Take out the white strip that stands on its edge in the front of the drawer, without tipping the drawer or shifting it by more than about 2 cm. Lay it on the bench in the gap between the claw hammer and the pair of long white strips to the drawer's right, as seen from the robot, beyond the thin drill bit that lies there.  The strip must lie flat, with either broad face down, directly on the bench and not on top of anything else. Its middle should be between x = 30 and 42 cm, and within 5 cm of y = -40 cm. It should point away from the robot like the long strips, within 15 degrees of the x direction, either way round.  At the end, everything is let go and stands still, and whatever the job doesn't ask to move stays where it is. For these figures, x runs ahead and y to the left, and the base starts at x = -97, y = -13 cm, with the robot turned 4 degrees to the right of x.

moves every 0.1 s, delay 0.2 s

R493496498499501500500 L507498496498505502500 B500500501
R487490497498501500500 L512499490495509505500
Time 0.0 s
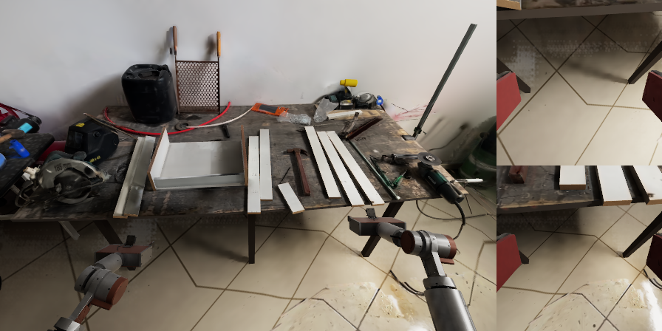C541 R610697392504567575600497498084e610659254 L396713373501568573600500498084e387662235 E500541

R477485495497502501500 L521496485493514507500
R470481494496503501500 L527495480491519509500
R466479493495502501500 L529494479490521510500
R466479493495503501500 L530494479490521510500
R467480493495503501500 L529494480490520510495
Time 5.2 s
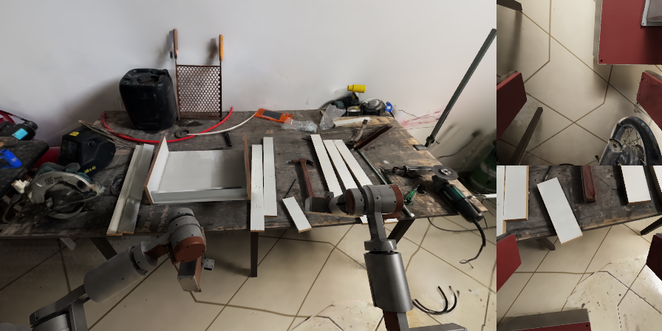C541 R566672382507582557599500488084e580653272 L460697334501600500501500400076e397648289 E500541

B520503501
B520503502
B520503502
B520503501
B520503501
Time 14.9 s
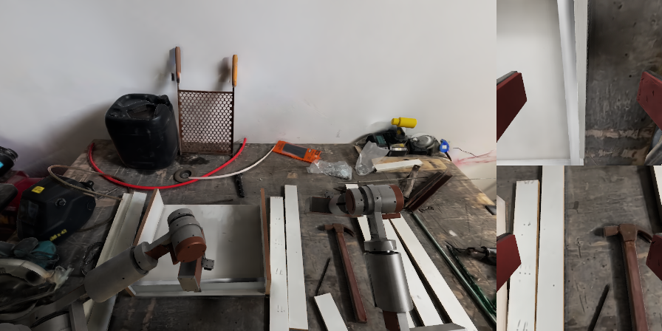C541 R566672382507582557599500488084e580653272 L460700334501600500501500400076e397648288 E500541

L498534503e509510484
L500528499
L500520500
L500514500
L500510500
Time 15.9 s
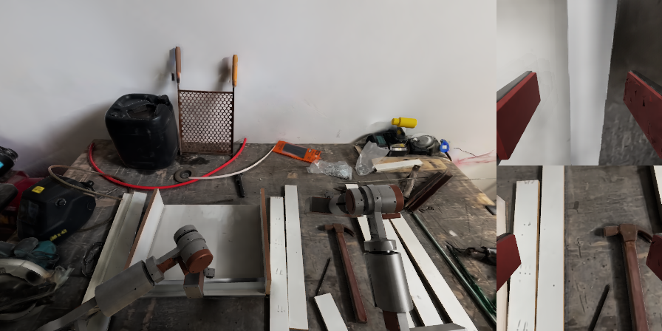C541 R566672382507582557599500488084e580653272 L458720337501600500505500400049e399652281 E500541

L500500500500500500473
L500500500500500500486
L500500500500500500486
L500500500500500500486
hold
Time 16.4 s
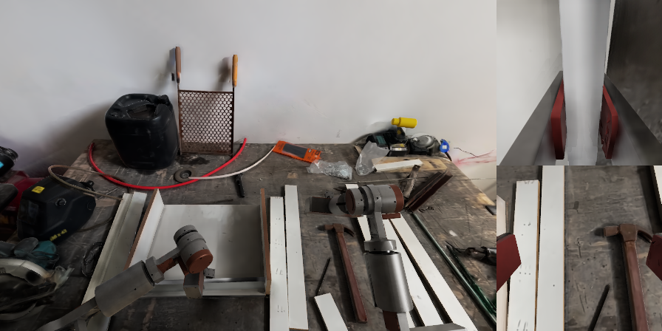C541 R566672382507582557599500488084e580653272 L458720337501600500504500400015e399652281 E500541

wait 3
L500496500
L500493500
L500483500
L500472500
L500459501
L500449501
Re507500503 L500442501
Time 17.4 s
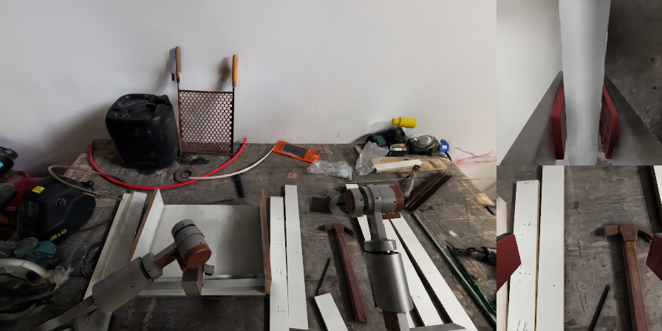C541 R566672382507582557599500488084e580653273 L458711336501600500504500400015e400651283 E500541

Re507500503 L501438501
L503442503497496500490
L506447505494491500490
R490499493501501503500 L513464510491484498490
R480498487501502507500 L518480513489480497490
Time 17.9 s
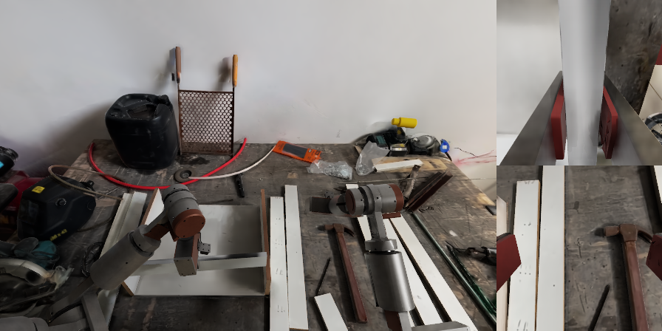C541 R566672382507582557599500488084e581653272 L459680338500600497510497401015e406645293 E500541

R466498478502502511500 L521490514488479496490e514479521
R455497472503503515500 L523497516488478495490e505479521
R452497469503503516500e490508468 L522500517489479494490
R452497469503503516500e494508467 L522501517489479493490
R453498470503503515500 L523503516490479492490
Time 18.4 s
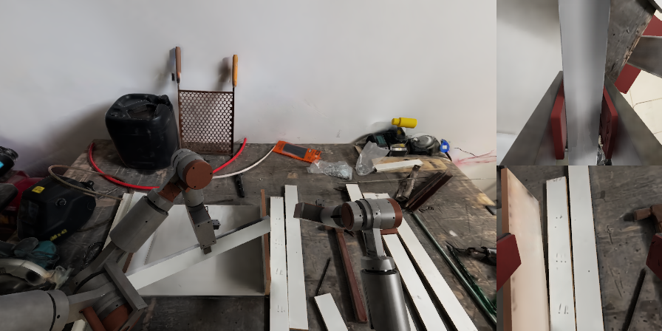C541 R550670373494579560597520483084e574655262 L469672345512597477546474415015e417635303 E500541

R453497469504503516500 L523503516490478491490e493492509
R452498468503503516500e497505461 L523502517491478490490e486495508
R452498468503503516500e502505465 L521502518493479489490
R453497469504502515500 L522503517493478489490
R453498469503502515500 L523503517494478489490e492508494
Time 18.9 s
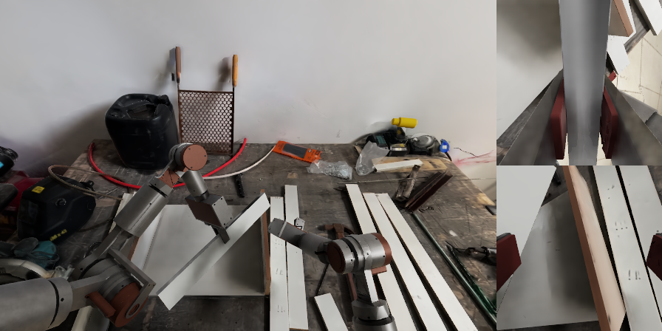C541 R524668357476570567585549479084e569658241 L481673354539587471569451447015e419631306 E500541

R453498468503503516500 L519502513496484491490e486507496
R452497467503503516500e503499465 L513503511497488493490
R462498474502502512500e510501480 L508501506499494496490
R473499481502501508500 L502500501
R486500490501500504500 Le487498505
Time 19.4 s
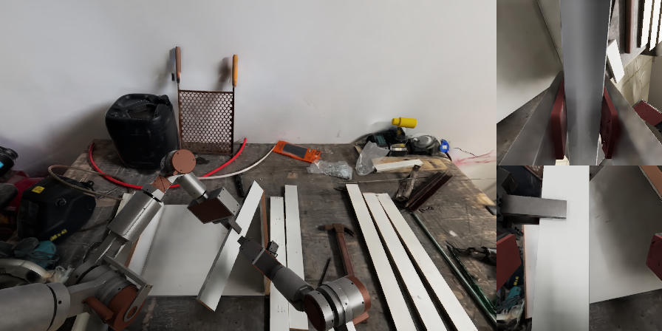C541 R499666341461556573565573479084e566658221 L491675361560577479573436475015e416634303 E500541

R496501496e504501500 Le487498505
hold
hold
R499501499
hold
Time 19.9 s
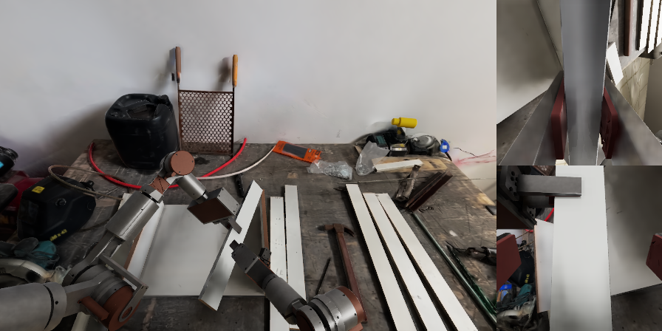C541 R495666338459553574561576480084e567657218 L491675362561577480573436476015e413634304 E500541

hold
hold
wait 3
R496505506
R492510512
R489515519500500501500
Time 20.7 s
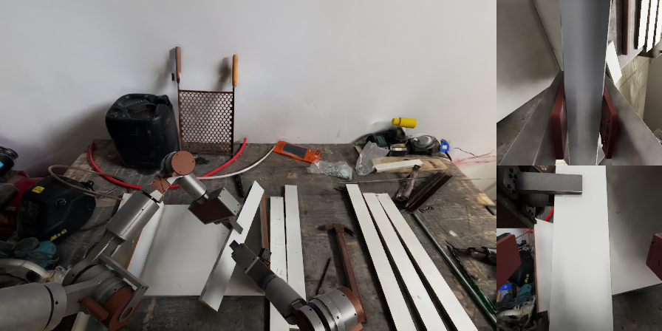C541 R495666338459553574562576480084e568658219 L492675361561576479572435475015e413634304 E500541

R487518524e508506531
R489514520e511506530
R493509515
R495505510
R496503506
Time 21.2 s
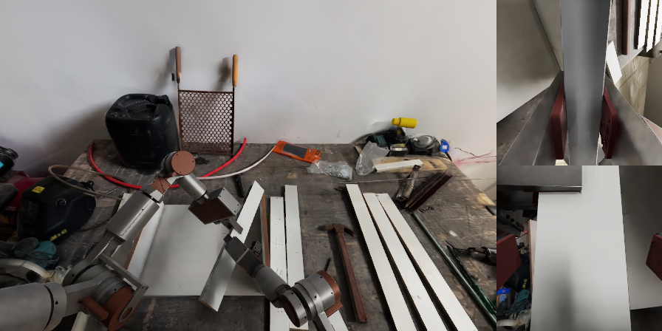C541 R489674348458553574561577480084e569659230 L492675361561576479572435475015e413634304 E500541

R498501503500500500460e507502510
R500500501500500500460e508502508
R500500500501500500460
R500500500501500500460
R500500500500500500460
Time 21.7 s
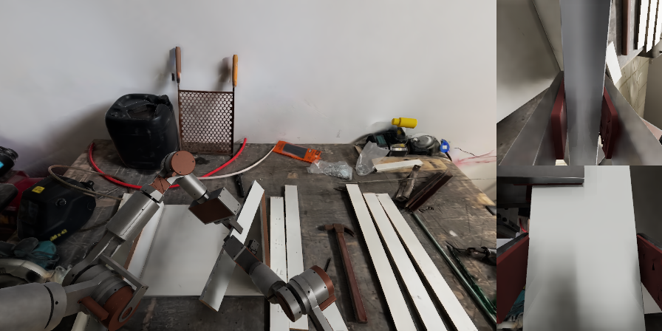C541 R487675350458553574560577480061e570660234 L492675361561576479572435475015e413634304 E500541

R500499500500500500460
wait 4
L500500500500500500526
L500500500500500500526
L500500500500500500514
hold
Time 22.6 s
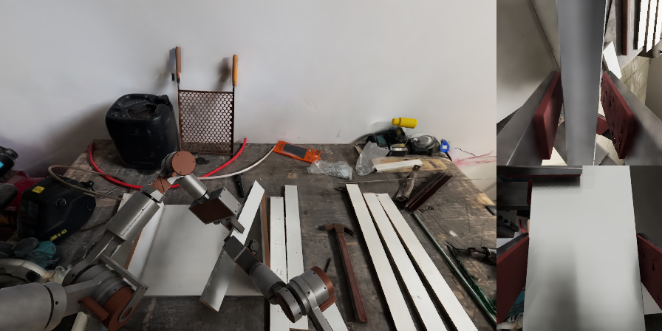C541 R487676350458553574561577479061e571660234 L492675361561576479572435475033e413634304 E500541

hold
hold
L491490503
L483479506
Re508502509 L472465510
Re510503511 L464454512e470482519
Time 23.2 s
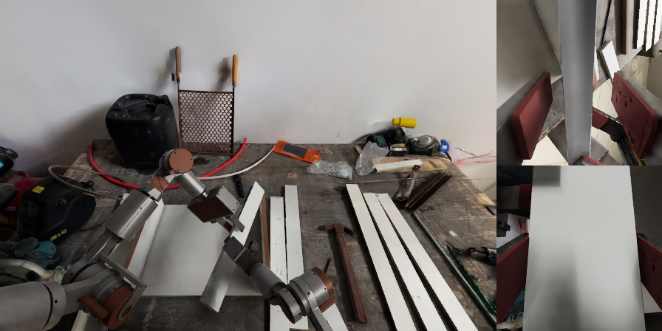C541 R487676350458553574561577479061e571660234 L490672362561576479572435475040e412633305 E500541

R511501510500499497490 L470462511e471482517
R520501518498499495490 L476473509
R534501529497498492490 L489486504
R544501538497497488490 L497497501
R548502541496498487490
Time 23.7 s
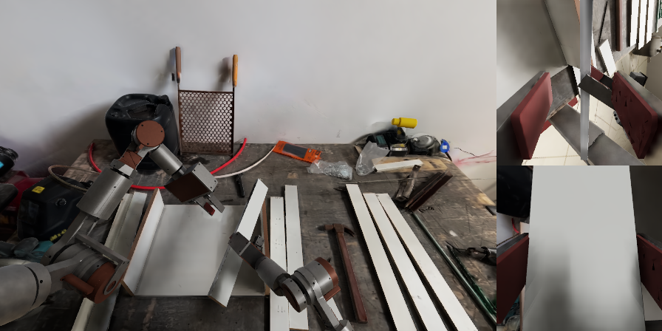C541 R494677355460557572566573479061e576660242 L475654367561576480572435475040e401626312 E500541

R549502541496498487490
R549500542497498487490 Le492498502
R550500543497498487490 Le491497502
R549500542497498487490
R550500542497498487490
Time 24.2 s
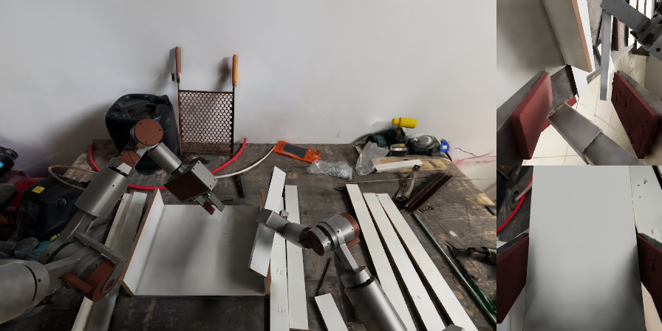C541 R519678376471570566582553480061e588657266 L475654367561576479572435475040e400625313 E500541

R551501542498498487490
R551501542498499486490
R550507541498499486490e513480532
R549512541498499487490
R547522538498499487490
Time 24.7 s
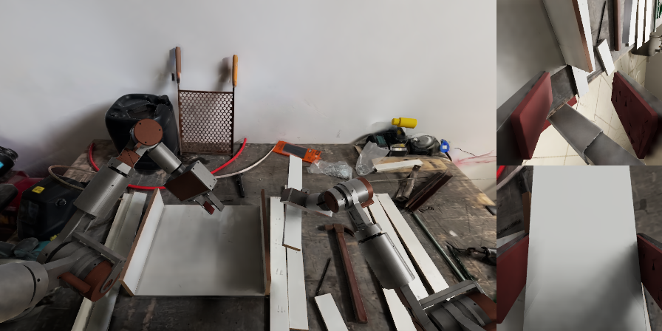C541 R544680398486578561594530484061e597648286 L475654367561576479572435475040e399625313 E500541

R545530536498499486490 Le494498502
R540538531499499486490 Le493498502
R534544526499500487490
R527546520499501492490
R521546516500501497490
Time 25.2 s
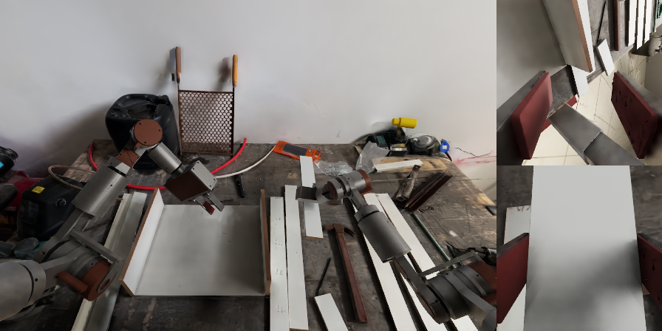C541 R566697415503582558599505488061e600640297 L475654367561576479572435475040e398625313 E500541

R516538511
R513530507
R510516506
R508506504
R507500504
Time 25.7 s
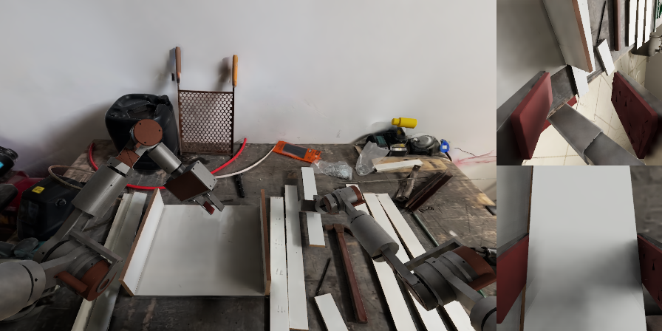C541 R573720420507582557599500489061e594636302 L475654367561576479572435475040e398625313 E500541

R507497504
R507496504
R507496504
R508496504
R507496503
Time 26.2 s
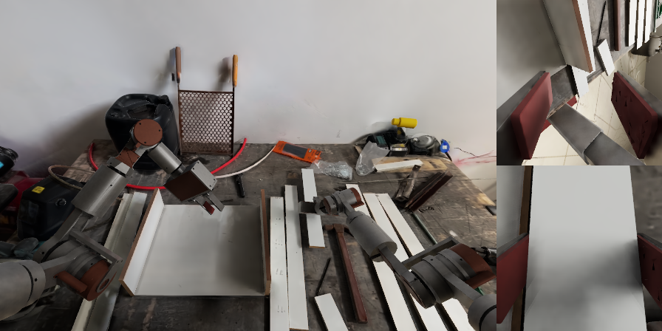C541 R573721420507582557599500489061e593635302 L475654367561576479572435475040e398625313 E500541

R504497502
R503498502
R502499501
hold
hold
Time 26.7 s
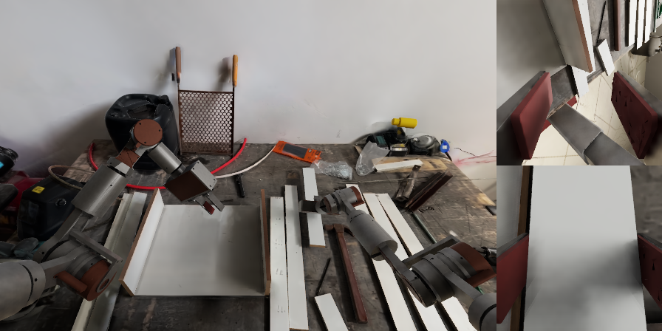C541 R574720421507582557599500488061e594635303 L475654367561576479572435475040e398625313 E500541

hold
R499503498
R498507496
R498512495500501500490
R497516494500502500490
R497516496
R499514499
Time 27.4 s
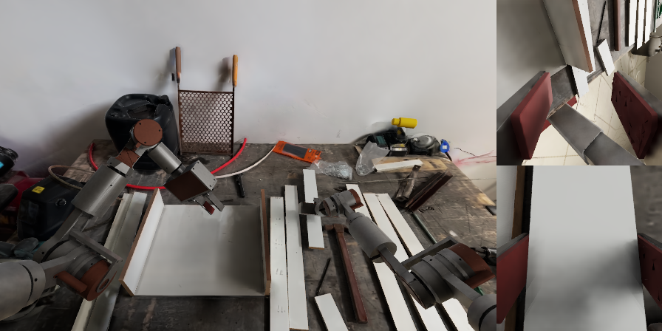C541 R573724420508581558599500486061e593635302 L475654367561576479572435475040e398625313 E500541

R500510500
R499506500
R499503500
R499503500
hold
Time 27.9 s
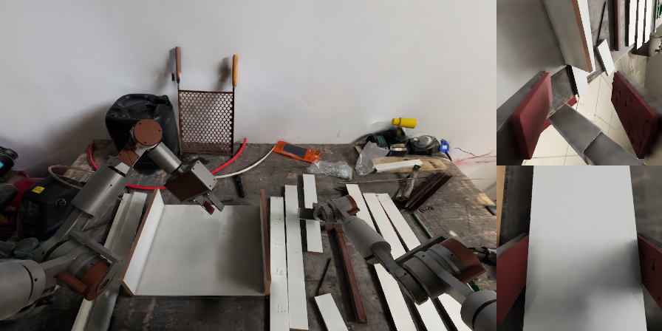C541 R574730419509582557599499486061e589634304 L475654367561576479572435475040e398625313 E500541

hold
hold
hold
R500500500500500500514
R500500500500500500510
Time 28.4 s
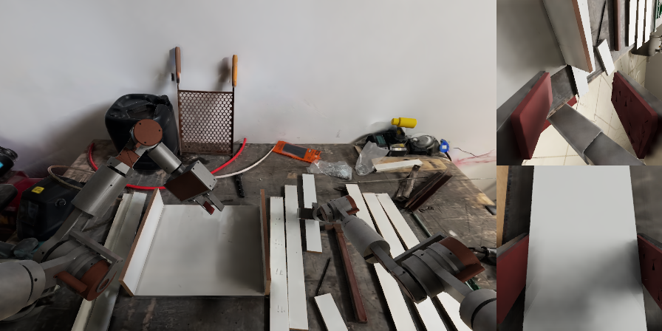C541 R573730419509581558599500486061e588633304 L475654367561576479572435475040e398624313 E500541

R500500500500500500505
hold
hold
hold
hold
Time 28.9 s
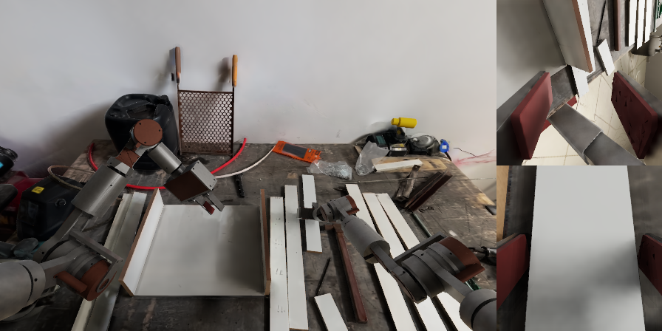C541 R573730420509581558599500486071e589633304 L475654367561576479572435475040e398624313 E500541

R500497500
R500494500
R500486499
R500478499
R501469492
R501459486
R502456475
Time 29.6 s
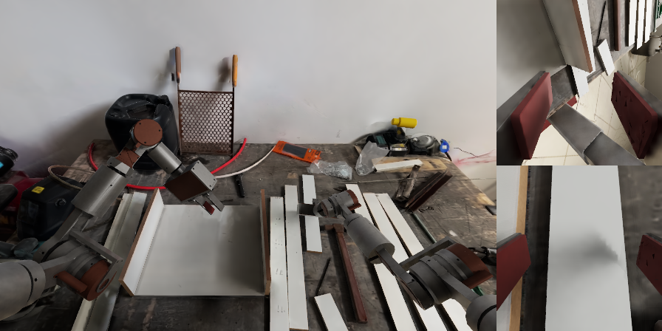C541 R572721419508581558599500486071e593636301 L475654367561576479572435475040e398625313 E500541

R502454467
R501463472
R501473479
R500486490e500504493
R501498498e496502497
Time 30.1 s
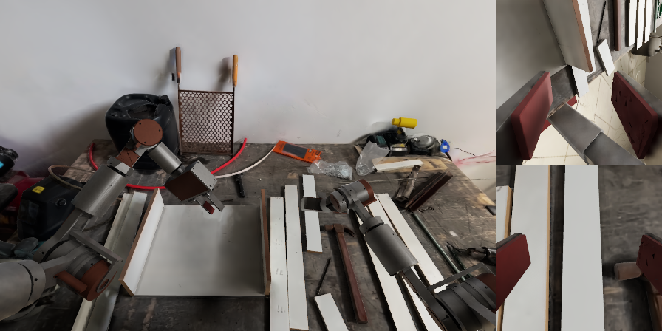C541 R571699406508581558599500486071e605644291 L475654367561576479572435475040e398625313 E500541

hold
hold
hold
hold
hold
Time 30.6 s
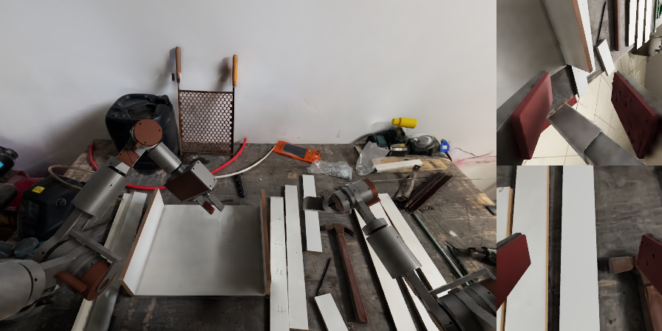C541 R572697405508581558599500486071e605645290 L475654367561576479572435475040e398625313 E500541

hold
hold
hold
hold
hold
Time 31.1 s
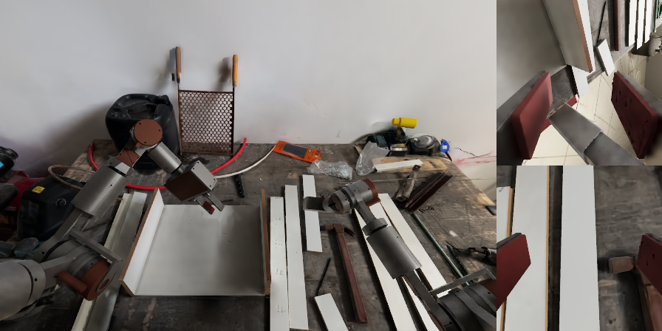C541 R572697405508581558599500486071e605645290 L475654367561576479572435475040e398625313 E500541

hold
hold
hold
hold
hold
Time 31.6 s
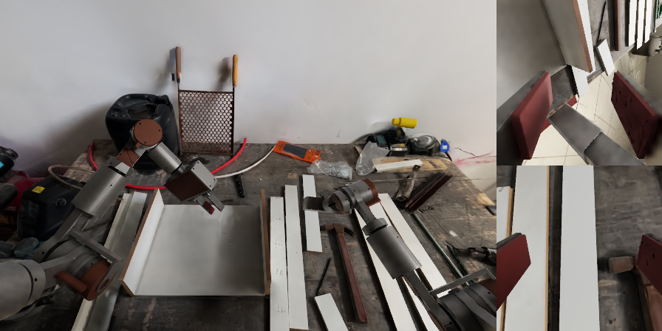C541 R572697405508581558599500486071e605645290 L475654367561576479572435475040e398625313 E500541

done
